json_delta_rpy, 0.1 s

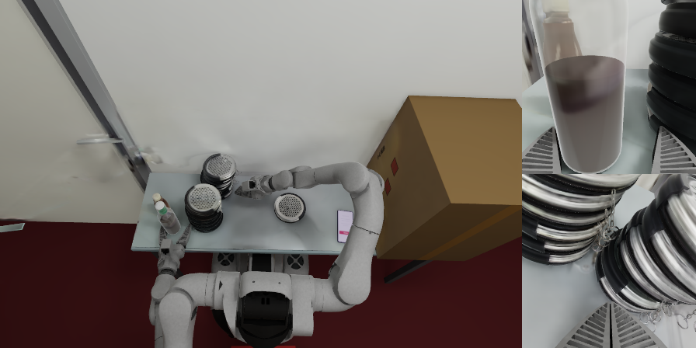R 504 128 63, 18 65 -73, 92 14 36, 0. L 337 395 19, 93 10 -35, 11 -99 0, 113. Camera -152 25 1295, 53 0 -85, 4 -100 3

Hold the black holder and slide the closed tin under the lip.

{"right": {"position": {"x": -11.0, "y": 7.2, "z": 2.4}, "rotation": {"roll": 1.1, "pitch": 0.2, "yaw": 1.8}}}
